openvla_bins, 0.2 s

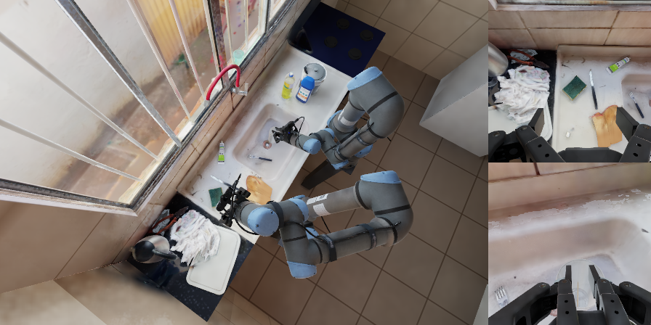R 184 -188 1417, -52 -37 77, 74 -65 18, 23. L -62 160 940, -40 -2 92, 52 -83 21, 88. Camera 1474, 0 -27 -96

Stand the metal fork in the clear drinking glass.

130 128 114 128 128 130 71 128 128 128 128 128 128 255
